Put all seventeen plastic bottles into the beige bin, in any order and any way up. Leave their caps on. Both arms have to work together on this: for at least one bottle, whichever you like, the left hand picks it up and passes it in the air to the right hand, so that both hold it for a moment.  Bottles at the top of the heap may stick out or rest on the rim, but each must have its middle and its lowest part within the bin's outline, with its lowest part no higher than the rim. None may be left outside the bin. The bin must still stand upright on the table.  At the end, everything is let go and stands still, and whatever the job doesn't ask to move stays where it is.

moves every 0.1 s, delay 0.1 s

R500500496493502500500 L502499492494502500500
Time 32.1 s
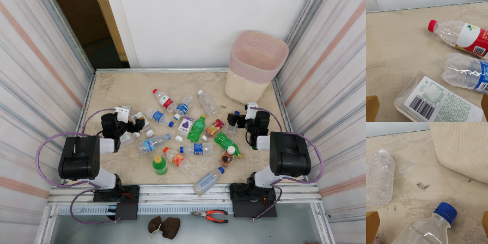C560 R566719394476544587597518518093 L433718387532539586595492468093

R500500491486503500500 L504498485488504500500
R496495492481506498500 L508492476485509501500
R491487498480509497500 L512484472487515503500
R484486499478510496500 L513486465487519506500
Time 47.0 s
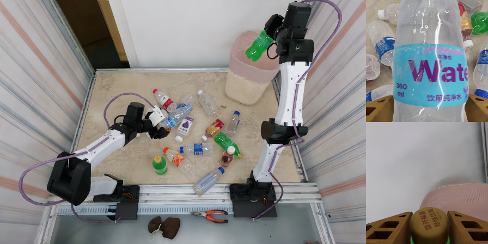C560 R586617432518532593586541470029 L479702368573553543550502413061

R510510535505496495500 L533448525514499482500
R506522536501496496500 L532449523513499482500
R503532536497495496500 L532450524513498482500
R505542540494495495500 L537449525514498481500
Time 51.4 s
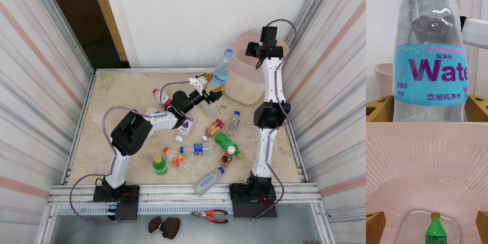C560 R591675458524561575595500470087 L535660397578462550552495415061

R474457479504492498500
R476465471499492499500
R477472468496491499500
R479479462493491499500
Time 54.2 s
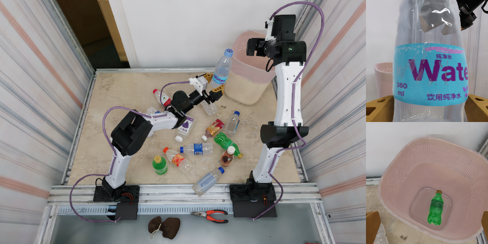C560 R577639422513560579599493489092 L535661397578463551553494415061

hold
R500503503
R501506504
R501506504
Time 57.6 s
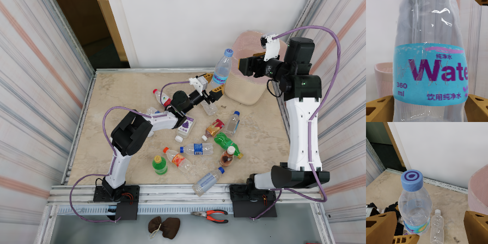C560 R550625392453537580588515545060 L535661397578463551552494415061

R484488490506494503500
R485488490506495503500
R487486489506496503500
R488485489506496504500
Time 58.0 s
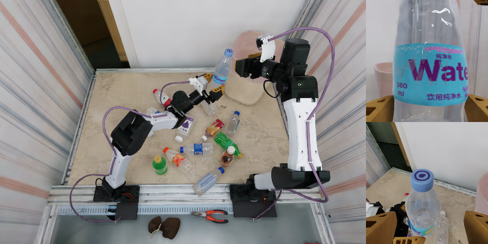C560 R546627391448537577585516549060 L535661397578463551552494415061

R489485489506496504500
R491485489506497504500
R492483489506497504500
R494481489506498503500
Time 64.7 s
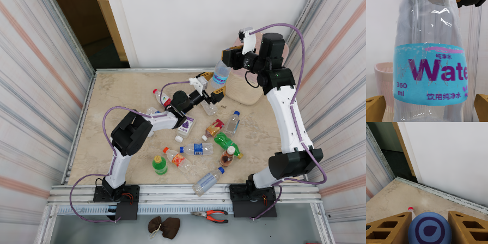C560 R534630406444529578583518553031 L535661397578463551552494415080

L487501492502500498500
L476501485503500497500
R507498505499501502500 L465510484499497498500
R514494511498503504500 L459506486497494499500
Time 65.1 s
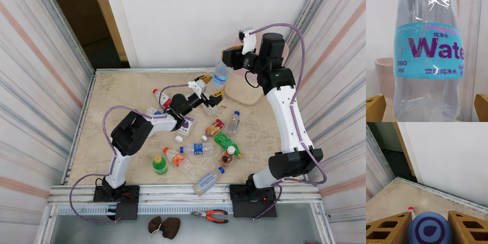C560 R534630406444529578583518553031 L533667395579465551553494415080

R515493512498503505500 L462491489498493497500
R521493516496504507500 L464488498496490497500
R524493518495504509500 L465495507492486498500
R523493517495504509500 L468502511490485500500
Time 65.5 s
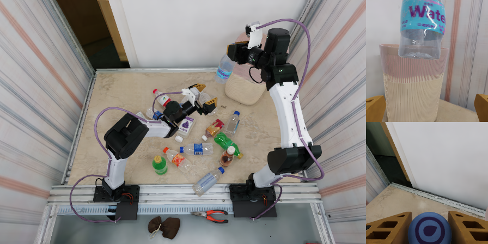C560 R542625413449526582586522546031 L525672390578471556556490418080

R524496517495505510500 L470508513487484502500
R524496517495505510500 L470512514486484503500
R525493518495505510500 L471513514485484503500
R517495512496503508500 L470515514484483504500
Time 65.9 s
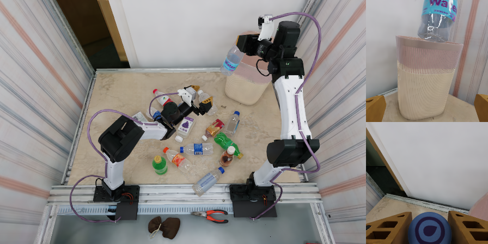C560 R551623419454524586588528539031 L521675392572478566564484425080

R505501503496500505500 L470517514483482504500
R497506496495497504500 L469518513482481505500
R496506496496497503500 L469518513481480505500
R495506496496497502500 L469519513481480506500
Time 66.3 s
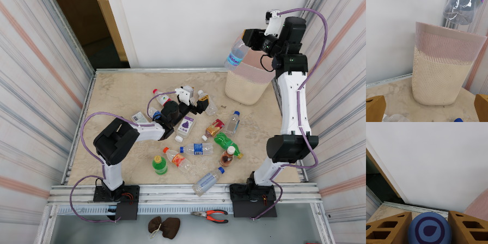C560 R555621423457522587588532535031 L515679396563491577574477437080

R495506496496497502500 L469519512481480506500
R496506496496497502500 L471516511482480505505
R497505497497498501500 L472510511483480504505
R498504498 L473504510484480503500
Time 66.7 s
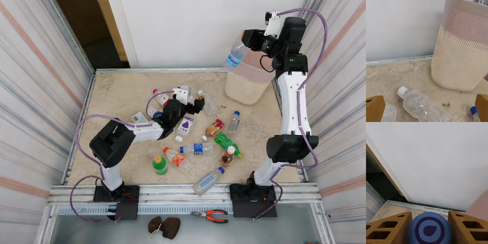C560 R554621422455523586587534536031 L509688399550511586585473454083

R499502499 L474502509485481503500
L474503507484481504500
L473505506484481504500
L472507505484481505500
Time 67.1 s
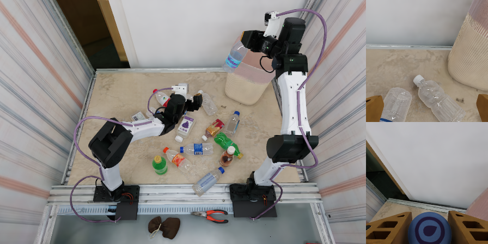C560 R553622421454525585586535537031 L505691402536526590591470472085

L471509505484480505500
L470512505483480506505
L470516505483480507505
L468523505481480508500
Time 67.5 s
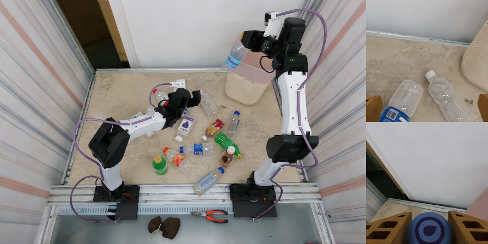C560 R553622421454525585586535537031 L501690404523538589594469489088

L467530503480480510500
L466531502480480510500
L463529502480479510500
L461527502480479510500
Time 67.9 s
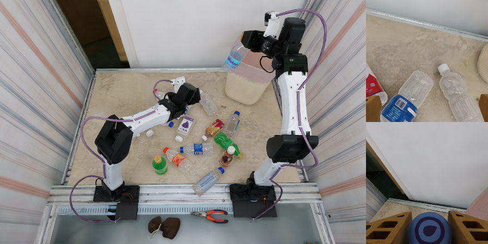C560 R553622421454525585586535537031 L498696406508555583596473509089

L461526501480479510500
L460526499480479510500
L459527497480479511500
L457527495479479511500
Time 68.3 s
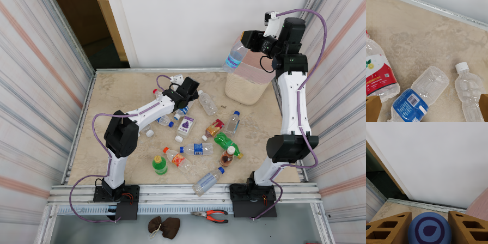C560 R553622421454525585586535537031 L494700409494568573594478528089

L456527494479480512500
L456526492479480512500
L457527490478480512500
L457528488478481511500
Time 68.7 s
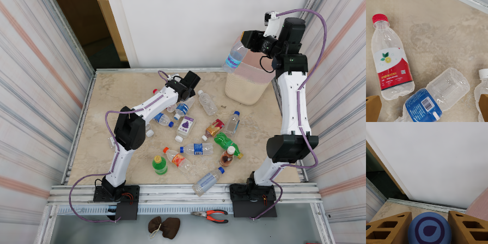C560 R553622421454525585586535537031 L489705411482577562589486543089

L457529486477481511500
L458529487479482510500
L461528490481483509500
L466523487484487508500
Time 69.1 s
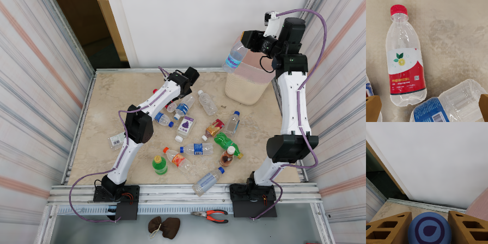C560 R553622421454525585586535537031 L484711414472583548581495558089

L470521487486490508500
L473518486488493507500
L476517490490494507500
L476517491491495507500
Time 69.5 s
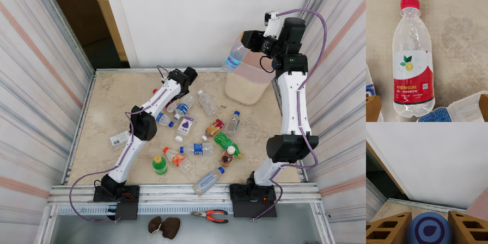C560 R553622421454525585586535537031 L481716415467586540577499564089

L477517493492495507500
L477516492492496507500
L478515493492496506500
L479514494493496506500
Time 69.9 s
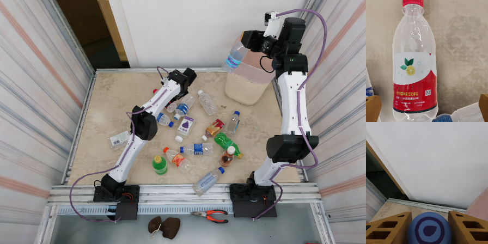C560 R553622421454525585586535537031 L479719415466586538576501565089

L480513494493496506500
L480511492493496506500
L480508491493497506500
L480506489493497506500
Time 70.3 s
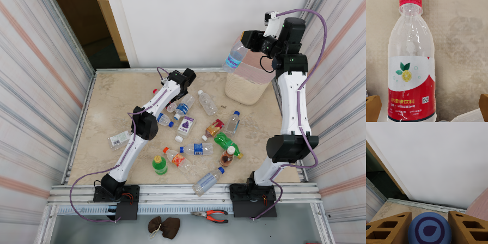C560 R553622421454525585586535537031 L479721417466586538575501566089

L480506489493497506500
L480506489493497506500
L480506489493497506500
L482505489493497506500
L486503490494498505500
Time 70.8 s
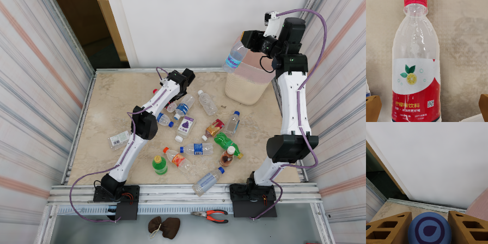C560 R553622421454525585586535537031 L477722416464586535574504567089

L492502493496499504500
L497501496
hold
hold
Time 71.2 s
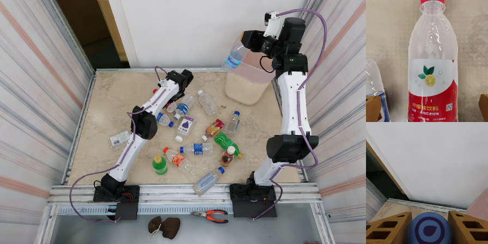C560 R553622421454525585586535537031 L474723413460587530573510568089

L501498502
L501499502
L501500502
hold
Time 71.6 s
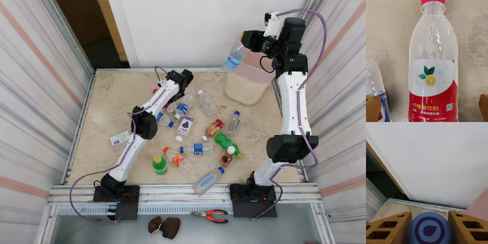C560 R553622421454525585586535537031 L474722414460587530573510568089

hold
hold
hold
hold
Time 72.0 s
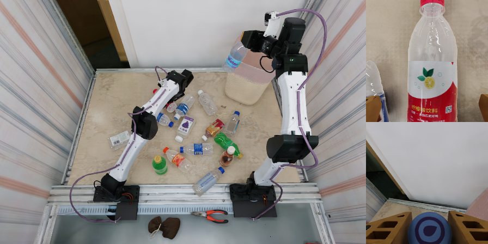C560 R553622421454525585586535537031 L474723414460586531573510568089

R514498506499503501500 L501501512505501496500
R527496511498506502500 L502502524510501493500
R538494518499510503500 L502500524511502493500
R541501523497513505500 L503485528514502491500
R538505526496513505500 L503473526515503490500
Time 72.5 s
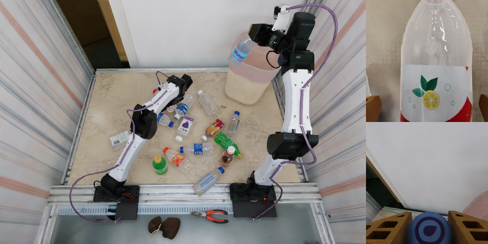C560 R561616424460519589588534533031 L472732415458586529572512568089

R527507521495510505500 L504470522513503491500
R528511523495511504500 L504475518511503493500
R530515526494512505500 L503482517509503494500
R535518532495514505500 L500487513508503495500
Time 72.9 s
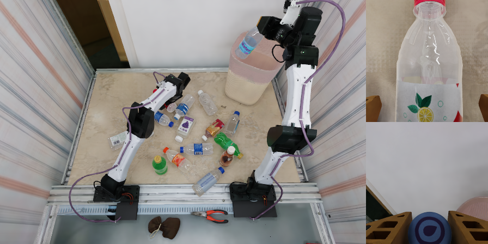C560 R571613432470516594590536523031 L472731418462586535573505569089

R530520527494512505500 L500485512507503495500
R527532526491512504500 L500483514508503495500
R524536525491511504500 L502482516508503494500
R525541527490512503500 L501486515507503495500
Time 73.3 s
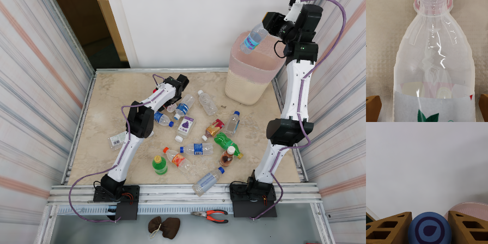C560 R578616440479517596591539513031 L470734418461586534573506568089

R521536522491509503500 L502484514507503495500
R520540521490509502500 L501486511506502496500
R518544519489509502500 L501488509504502496500
R518548520488510502500 L500490508504502497500
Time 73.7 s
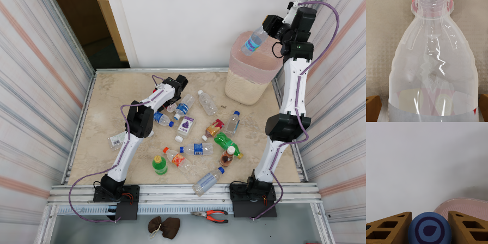C560 R583625447486523596591541503031 L469736419462586535573505568089

R514544517489508502500 L499490508503502497500
R513551517487508502500 L499490508503502497495
R512554516485508502500 L500490508503502497495
R512560517483508502500 L500490508504502497492
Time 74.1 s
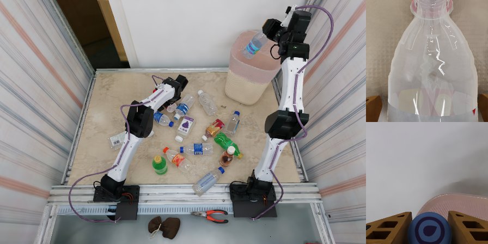C560 R588634451493529595591541494031 L469736419462586535573505568086

R511556514484507502500 L500490508504502496492
R509558512484507502500 L500490507503502497492
R507557510484507502500 L501490506503502497492
R506558511484508502500 L504491504502501497492
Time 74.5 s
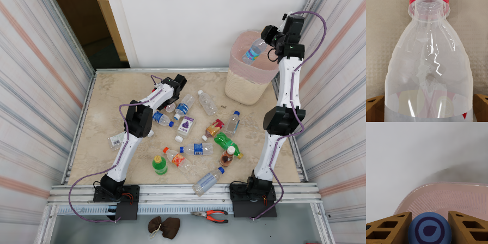C560 R592647456499540592590541483031 L468735420462585536574504568075

R503552509486506502500 L507492501502501497492
R502556507484506502500 L507493500501501497492
R501557505484506501500 L506495500501501498492
R502561506482507501500 L504498499500501499492
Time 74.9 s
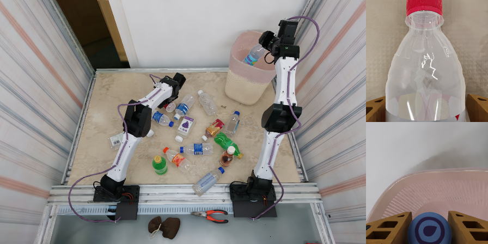C560 R594658459504548588588539474031 L468733421464585538574501567063

R501554503484505501500 L502501499499500500492
R500556500483505501500 L501502499499500500492
R500560494481505501500 L500502499499500500492
R499556495483505501500 L500502499500500500495
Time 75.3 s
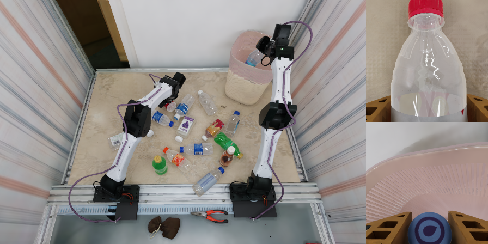C560 R595670461509557582587536466031 L468733421465585538574500567059

R497560494482505502500 L500502499499500500506
R496562492481505502500 L500502499
R496562490481504502500 L496493493497500502500
R496561488481504502500 L494483488494500504500
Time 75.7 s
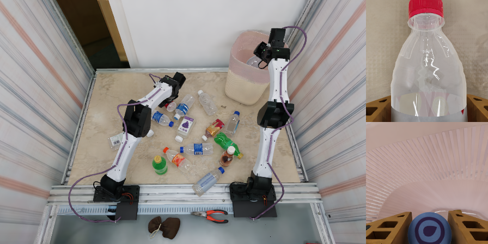C560 R595681460511565575585533459031 L468733421465585538574500567058

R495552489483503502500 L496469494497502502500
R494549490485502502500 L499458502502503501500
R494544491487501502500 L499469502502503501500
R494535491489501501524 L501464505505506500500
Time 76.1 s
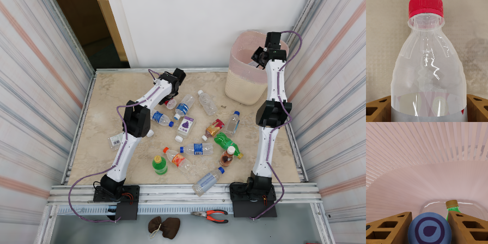C560 R595691459512573568583530454031 L469725422466585540575499566058

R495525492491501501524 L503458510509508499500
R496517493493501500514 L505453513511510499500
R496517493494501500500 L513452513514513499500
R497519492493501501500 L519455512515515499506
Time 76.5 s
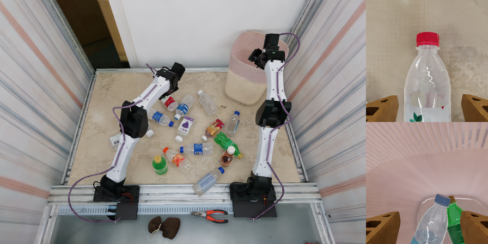C560 R594692458512574567583529453054 L470714424470583548580494560055

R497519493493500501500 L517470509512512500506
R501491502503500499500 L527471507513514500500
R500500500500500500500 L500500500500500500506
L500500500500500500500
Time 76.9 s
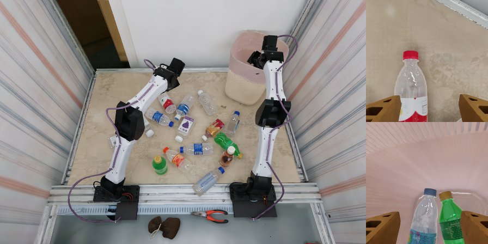C560 R594696457511576564583528452054 L473705425477578558586488550051

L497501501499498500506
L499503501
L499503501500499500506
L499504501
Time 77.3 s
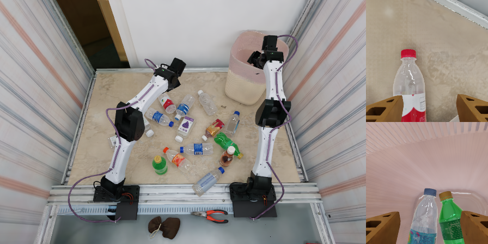C560 R594696457511576564583528452054 L474704425478578559586488549046

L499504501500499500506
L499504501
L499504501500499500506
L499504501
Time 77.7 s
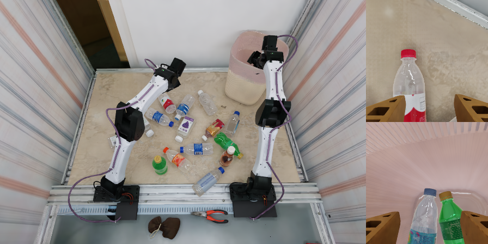C560 R594696457511576564583528452054 L474704425478578559586488549042

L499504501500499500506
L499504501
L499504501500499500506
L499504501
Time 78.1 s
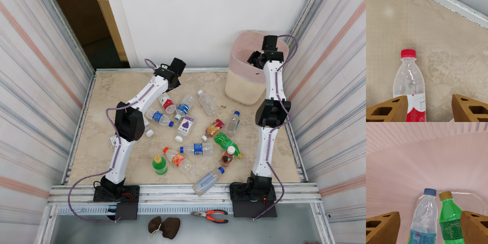C560 R594696457512576564583528452054 L474704425478578559586488549037

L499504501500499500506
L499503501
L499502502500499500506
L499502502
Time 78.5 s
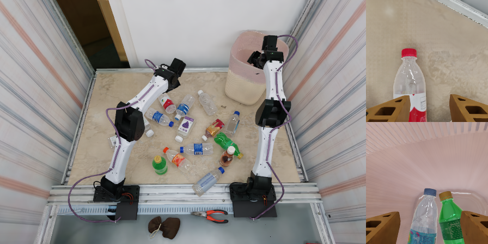C560 R594696457512576564583528452054 L474704425477578558586488549033

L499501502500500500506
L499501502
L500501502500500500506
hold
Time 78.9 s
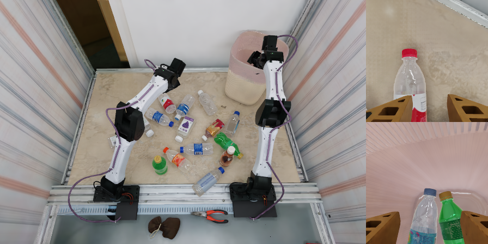C560 R594696457512576564583528452054 L474704425477578558586488550028

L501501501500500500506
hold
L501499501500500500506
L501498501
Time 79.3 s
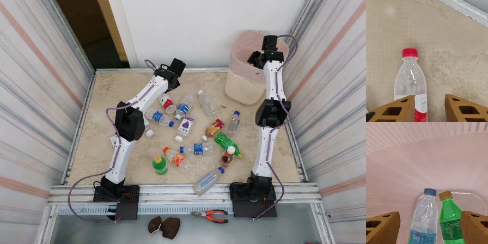C560 R594696457512576564583528452054 L474705425477578558586489550024

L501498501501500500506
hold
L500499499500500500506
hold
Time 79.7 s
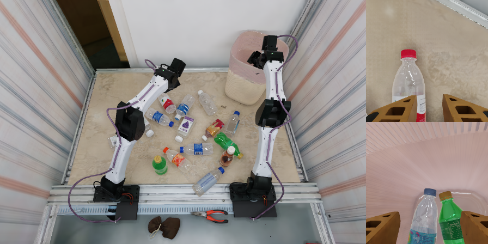C560 R594696457512576564583528452054 L474705425477578558586488550020

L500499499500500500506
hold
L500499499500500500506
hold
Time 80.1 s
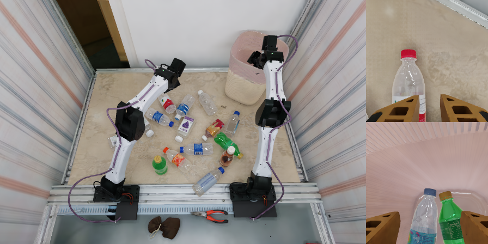C560 R594696457512576564583528452054 L474705425477578558586488550015

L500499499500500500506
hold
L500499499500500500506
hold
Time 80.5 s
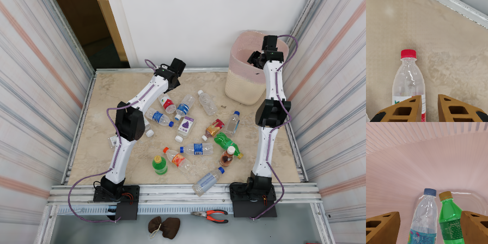C560 R594696457512576564583528452054 L474705425477578558586488550011

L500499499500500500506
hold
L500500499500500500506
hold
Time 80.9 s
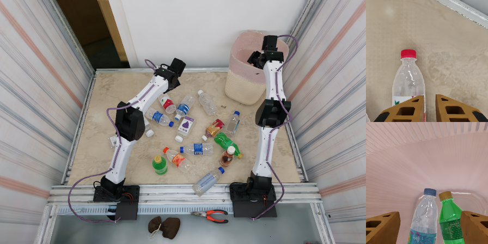C560 R594696457512576564583528452054 L474705425477578558586488550006

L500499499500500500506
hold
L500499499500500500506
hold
